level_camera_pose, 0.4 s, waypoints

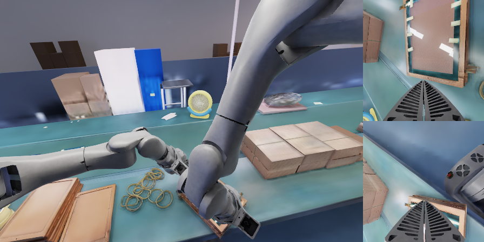R 174 551 296, 43 84 33, -62 54 -56, 0. L 12 553 484, 41 83 38, -64 56 -53, 0. Base. Camera 632, -2 50 87, 100 4 0
R544638324543584533438554444000 L503638371541583538436556447000 B500500500

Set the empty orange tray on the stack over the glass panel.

R544637324543584534438555444000
